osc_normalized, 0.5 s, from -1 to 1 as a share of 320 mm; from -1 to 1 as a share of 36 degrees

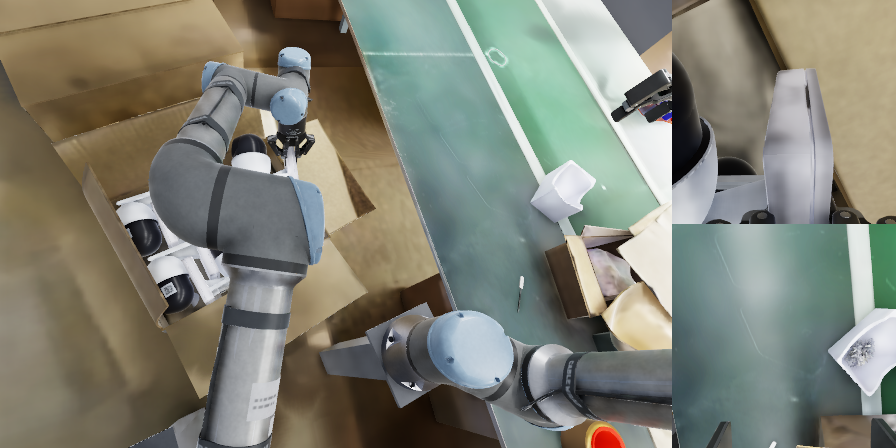R 235 -729 346, 0 1 -100, -26 -96 -1, 87. L 607 -256 -172, -30 3 -95, -27 -96 6, 26. Camera 123 54 727, 25 -36 -90, -41 -88 24

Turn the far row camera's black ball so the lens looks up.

[0.000, 0.000, 0.000, 0.000, 0.000, 0.000, -0.99, -0.024, -0.376, 0.534, -0.463, -0.412, -0.414, 0.99]
